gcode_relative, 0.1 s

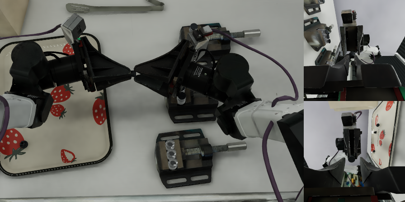R 331 14 172, 41 91 -3, -4 -1 -100, 40. L 330 49 175, 27 -96 -1, 2 0 100, 10. Camera -5 5 857, 37 -2 -93, -1 -100 2

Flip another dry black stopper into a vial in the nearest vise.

T1 G91 G1 X-0.8 Y-0.7 Z-0.2 A0.0 B0.0 C0.0 S39.7
T2 G91 G1 X0.0 Y0.0 Z0.0 A0.0 B0.0 C0.0 S0.0
